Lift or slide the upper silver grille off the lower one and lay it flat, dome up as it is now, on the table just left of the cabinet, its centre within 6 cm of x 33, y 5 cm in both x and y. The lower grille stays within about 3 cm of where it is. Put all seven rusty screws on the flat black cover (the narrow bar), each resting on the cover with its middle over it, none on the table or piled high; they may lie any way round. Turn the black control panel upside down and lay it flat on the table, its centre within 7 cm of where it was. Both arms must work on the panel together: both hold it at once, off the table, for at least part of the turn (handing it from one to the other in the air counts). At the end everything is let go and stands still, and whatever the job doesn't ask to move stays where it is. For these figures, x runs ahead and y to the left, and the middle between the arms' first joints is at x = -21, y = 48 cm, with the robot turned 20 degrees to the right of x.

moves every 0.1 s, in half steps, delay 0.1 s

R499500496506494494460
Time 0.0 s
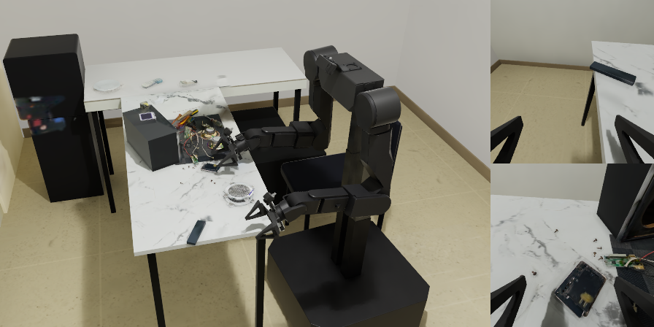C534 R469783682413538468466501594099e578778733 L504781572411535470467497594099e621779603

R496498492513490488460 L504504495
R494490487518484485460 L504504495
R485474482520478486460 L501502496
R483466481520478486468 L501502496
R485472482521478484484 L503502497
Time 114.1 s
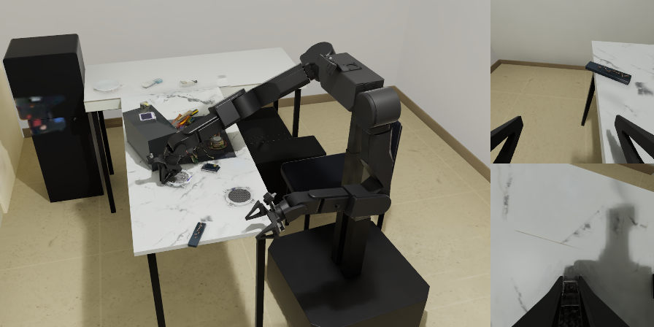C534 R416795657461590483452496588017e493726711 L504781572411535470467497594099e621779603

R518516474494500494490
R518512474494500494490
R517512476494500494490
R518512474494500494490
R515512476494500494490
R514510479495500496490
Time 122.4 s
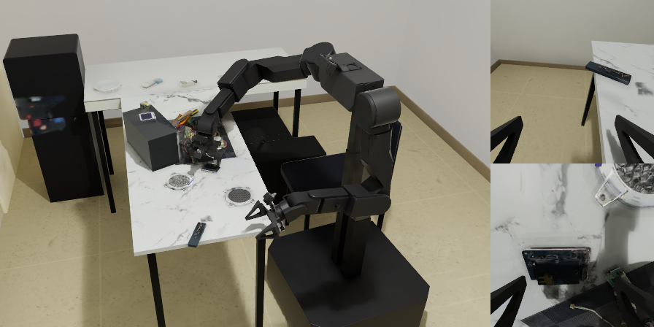C534 R461793688498600500406498533099e496711749 L504781572411535470467497594099e621779603

R519528483
R518530485
R520528486e495510483
R521524484e495508483
R519514481
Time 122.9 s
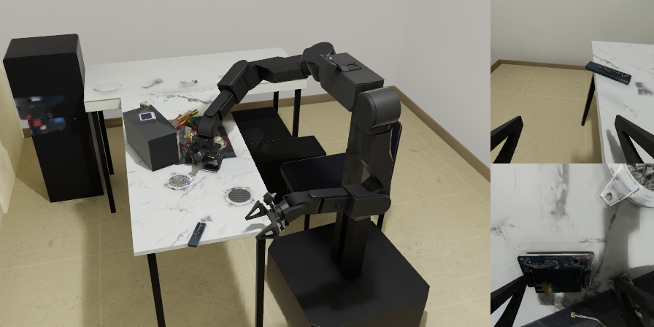C534 R461796688499600501406499533099e496712748 L504781572411535470467497594099e621779603

R514510478
R514508478
R514508478
R511506481
R508504490
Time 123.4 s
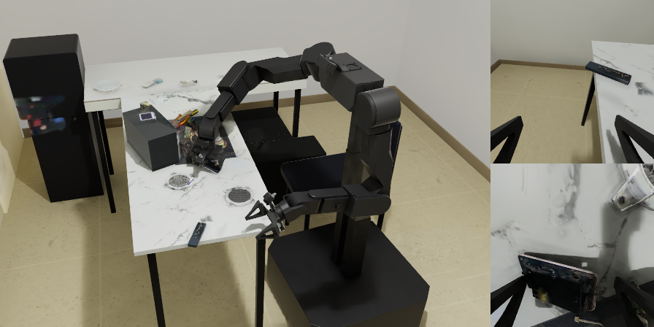C534 R462797686499600501405499531099e496712747 L504781572411535470467497594099e621779603

R505504498
R504502499
R504502499
R504502499
R504502499
R503502499
R503502499
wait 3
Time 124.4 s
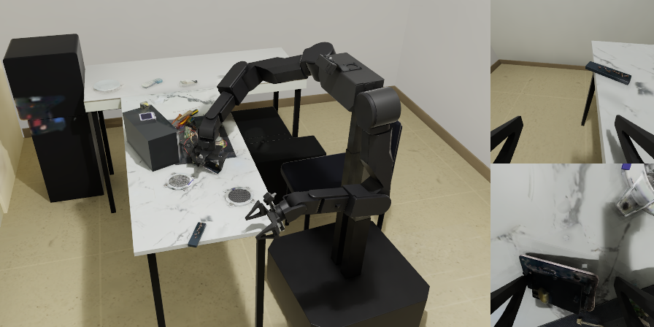C534 R463797685500600500405500531099e496712747 L504781572411535470467497594099e621779603

hold
hold
hold
hold
hold
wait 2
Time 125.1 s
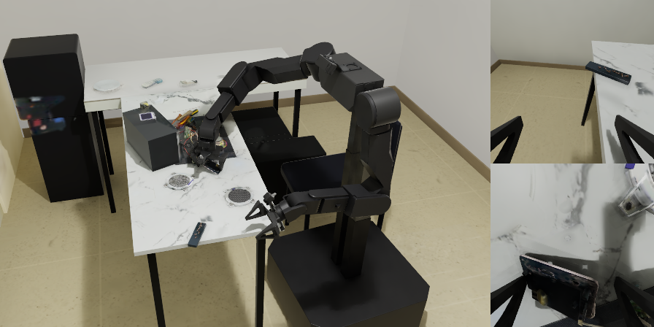C534 R463797685500600500405500531099e496713747 L504781572411535470467497594099e621779603

R500496500
R500494500
R500492500
R497488503
R497486501
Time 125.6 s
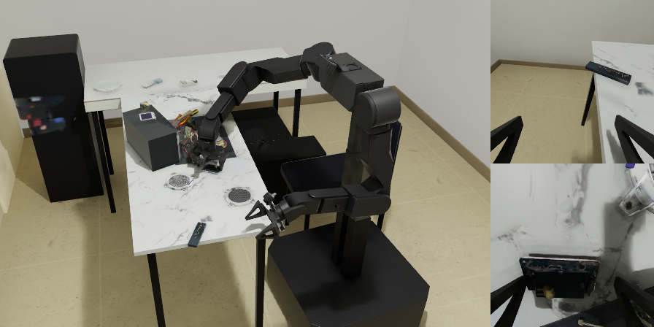C534 R463797685500600500405500531099e496713747 L504781572411535470467497594099e621779603

R496482501
R498476499
R499474497
R502476494
R499476496
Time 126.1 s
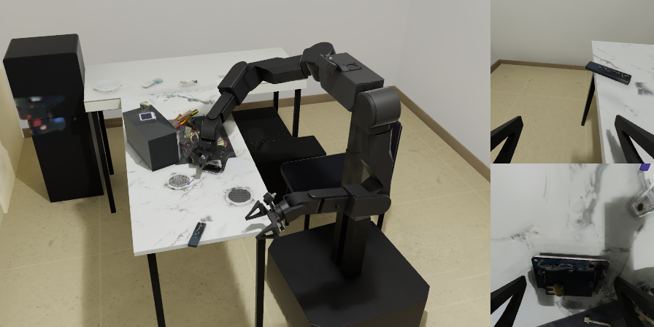C534 R466796684502600501405502531099e496713747 L504781572411535470467497594099e621779603

R498476495
R495476496
R492480497
R489480500e497480503
R489482502e497480503
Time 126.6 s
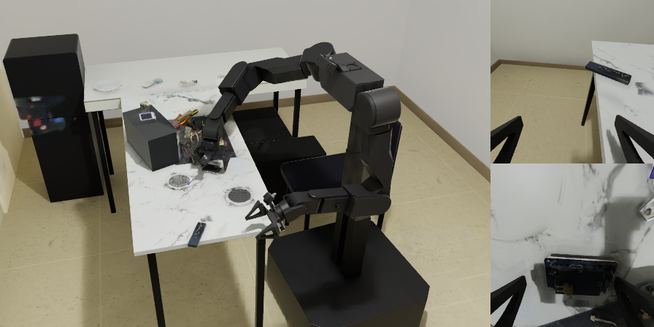C534 R468795683502600501405502531099e496712747 L504781572411535470467497594099e621779603

R485482505
R489486507
R489486507
R488488509
R492492510
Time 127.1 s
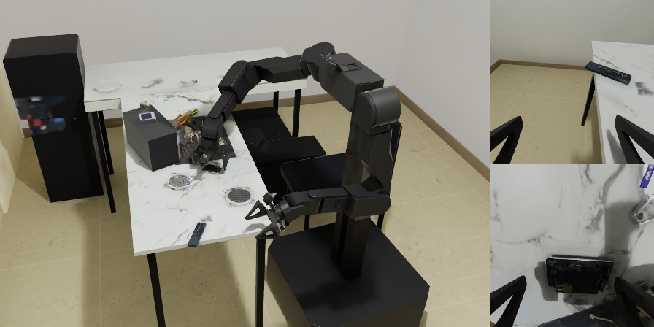C534 R467794682501600500405501531099e495711746 L504781572411535470467497594099e621779603

R497498509
R501500504
hold
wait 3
R499504504500506500500
R501508504500510500500
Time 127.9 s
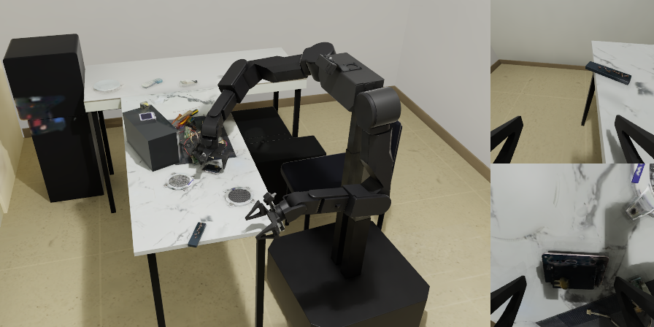C534 R466793683500600500405500532099e495710747 L504781572411535470467497594099e621779603

R503512503
R508516501
R506518500
R504520501
R506524502
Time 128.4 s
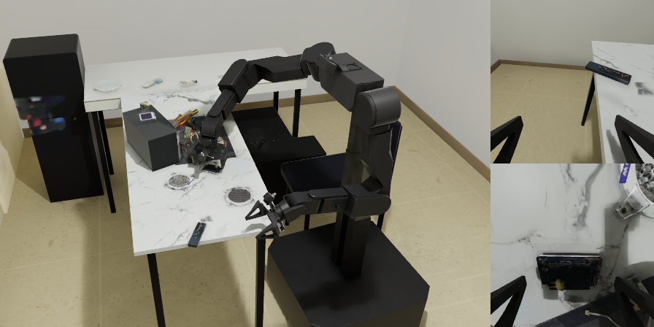C534 R465793683499600499406499535099e495710747 L504781572411535470467497594099e621779603

R505528504
R508530503
R509530503
R511526500
R511522498
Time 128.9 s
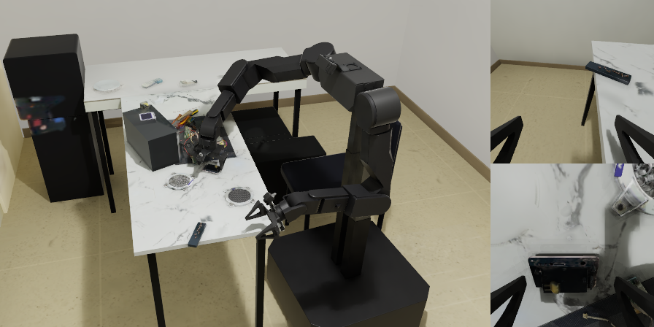C534 R464795684499600499407499536099e495711747 L504781572411535470467497594099e621779603

R510520495
R510520495
R509516493
R505508491
hold
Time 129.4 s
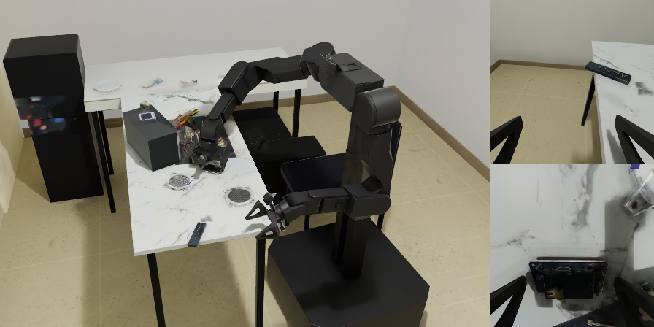C534 R465797684500600500407501536099e495712746 L504781572411535470467497594099e621779603

hold
hold
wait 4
R500498500500500500461
R500498500500500500461
R500498500500500500475
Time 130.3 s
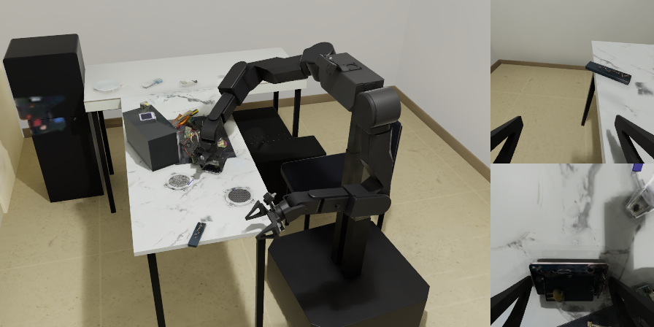C534 R465798684500600500407500536080e495712746 L504781572411535470467497594099e621779603

R500500500500500500487
R500500500500500500487
R500498500500500500487
R501478498494502494490
R501456496488506487490
R503438492478514479490
R494426494471518479490
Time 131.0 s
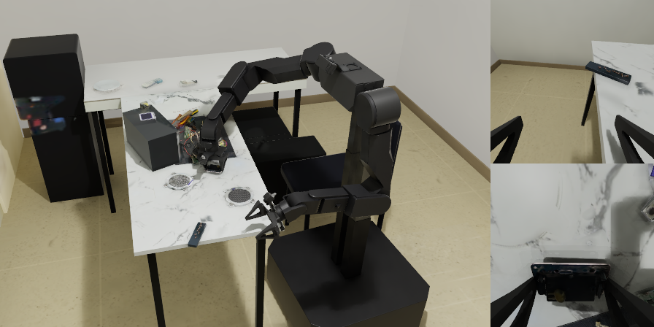C534 R469796681509600495407510536074e495712747 L504781572411535470467497594099e621779603

R487426493471520479490
R490432488471520479490
R492440480471520479490 L495494513502510505500
R496446482472520477490 L492486527505520510500
R500456483473520475490 L495482532504528512500
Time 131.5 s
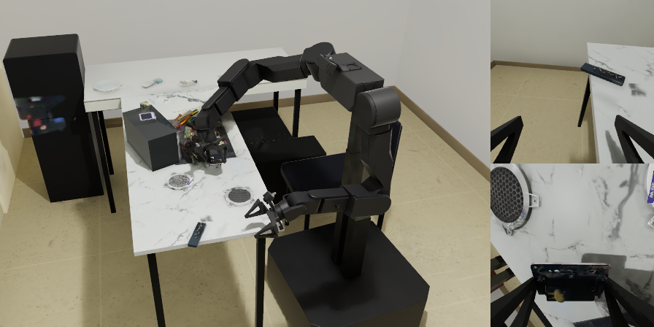C534 R472783675528591470417539541074e497711751 L503780574409533475471494596099e621779602

R504464484473520475490 L496480535503532514500
R510470484473518473490 L497484539503532514500
R509468482473518473490 L497488544504532512500
R506464479473518475490 L495490543505534510500
R506464477471518475490 L492490540504534512500
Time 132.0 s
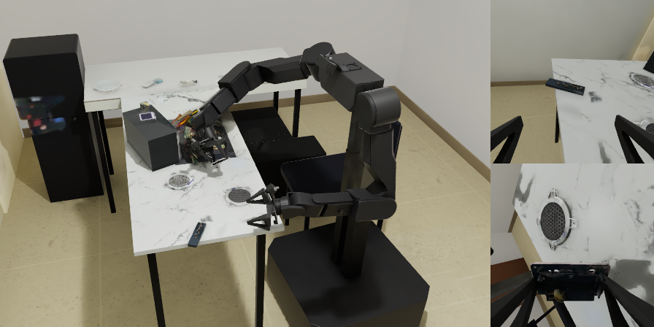C534 R476776667542574447435565538074e499714752 L501773586402519504501487599099e623777594

R509466474472518473490 L489486536503532514500
R509468474473518473490 L485480537505532515500
R508464471471516475490 L485478537505532515500
R512462466469514474490e524550504 L485482535503532514500
R513464462470516472490e529562502 L485482535503532514500
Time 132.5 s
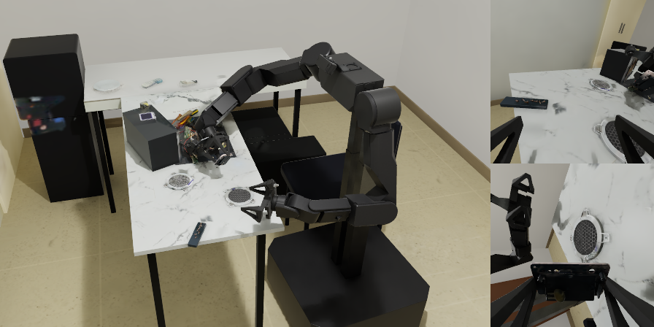C534 R480770661547549427456585529074e502720754 L499767599406504534533484593099e620774585

R517460457466516471490 L485482535506532513500
R517460464469514474490 L485482535506532513500
R515454463469512474490e534558495 L483484534505532515500
R520454462469512474490e544576490 L483484534505532515500
R522454457465514473490 L482484534506532513500
